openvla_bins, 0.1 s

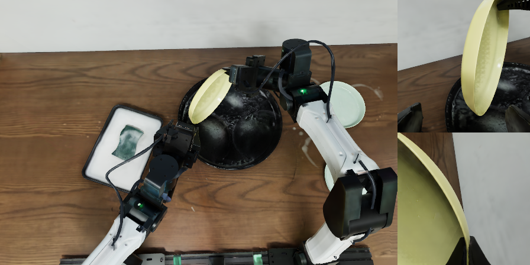R 76 -166 748, -86 -28 44, 10 -92 -39, 4. L -38 -12 717, 25 -79 56, 95 31 0, 63. Camera 909, 1 -35 -94

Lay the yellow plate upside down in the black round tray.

128 128 128 128 128 128 0 131 121 134 128 128 128 166
